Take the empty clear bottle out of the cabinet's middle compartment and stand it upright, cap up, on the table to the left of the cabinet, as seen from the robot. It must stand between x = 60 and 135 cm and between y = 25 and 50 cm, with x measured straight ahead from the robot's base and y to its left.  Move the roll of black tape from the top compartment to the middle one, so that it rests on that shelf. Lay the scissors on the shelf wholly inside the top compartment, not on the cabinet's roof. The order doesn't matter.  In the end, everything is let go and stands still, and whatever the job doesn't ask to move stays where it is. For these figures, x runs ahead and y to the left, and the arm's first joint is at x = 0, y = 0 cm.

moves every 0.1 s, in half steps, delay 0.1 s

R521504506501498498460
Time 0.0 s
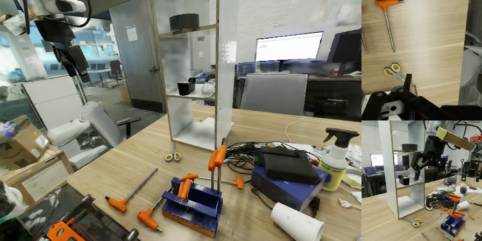C525 R416517374496597522421483559088e392446241

R544506512503498497460
R586512526505496491460
R625516536507494488467
R654524545508492484477
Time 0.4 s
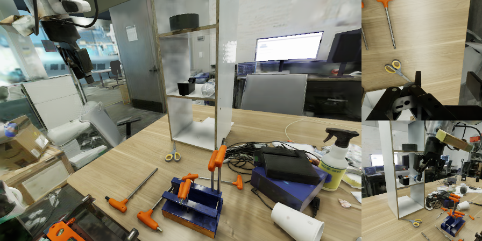C525 R422518376497597524421483559060e392445243

R667528550509490482486
R674528554509488482500
R673524556509488482500
R674520559509488482500
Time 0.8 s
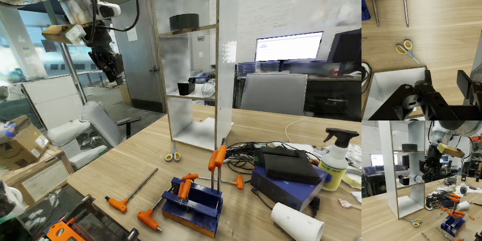C525 R448522382504595530418486555042e398442254

R676520561509488482500
R675520563510486480500
R677522564510486480500
R677522562510488480500
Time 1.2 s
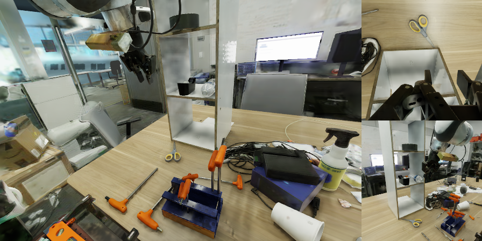C525 R469525389510593536415489551042e405439264

R677522562508488479500
R673520563509488482500
R669520563508488484500
R648518560509490486500
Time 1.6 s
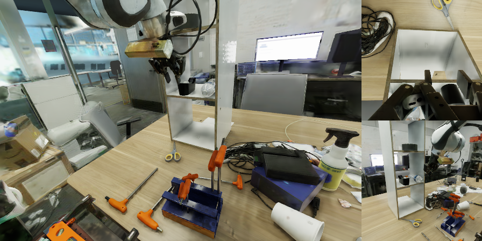C525 R494529395516590540412495547042e416439277

R632514553509490488500
R600510546506492489500
R576504537505494491500
R548498526505496493500
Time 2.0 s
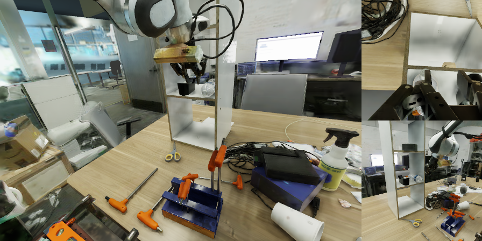C525 R512532401519588543410498544042e424441288

R529494519504496495500
R517492513
R512492507
R511494506
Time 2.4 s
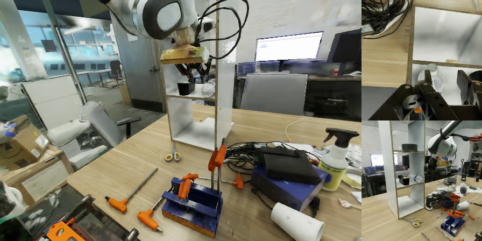C525 R515532403520587544410500543042e426442291

R509496504
R509496504
R507498503
R504500501
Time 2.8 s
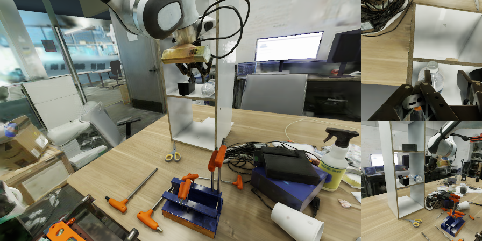C525 R516531404521587545409500542042e427443291

hold
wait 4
R506516513
R514532526
R524554545
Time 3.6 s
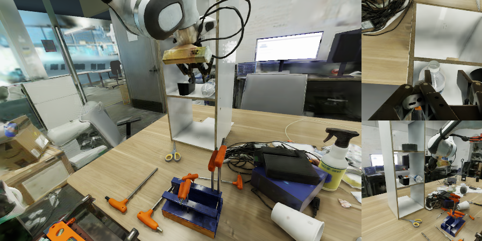C525 R517532404521587545409500542042e428444293

R529570560
R529572564
R528570562
R523554551
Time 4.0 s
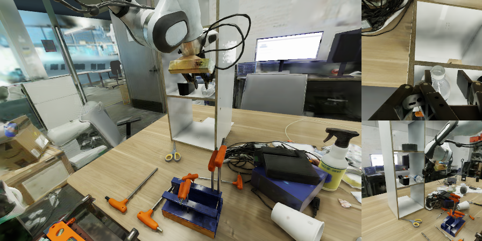C525 R520541410521587545409500542042e432447299

R518540543
R515530535
R510524529
R507514522
